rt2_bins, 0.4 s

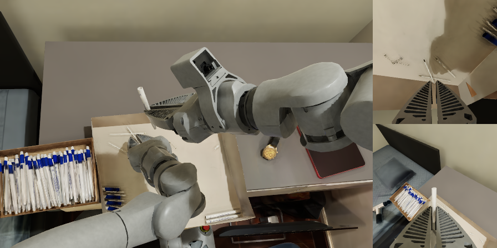R 610 -30 322, 36 48 -80, 66 -73 -14, 8. L 646 0 48, 59 21 -78, -33 94 0, 10. Camera 372 27 881, 34 -19 -92, -14 -98 15

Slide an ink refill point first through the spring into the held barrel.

0 128 128 128 128 128 128 245 139 128 123 126 130 125 231
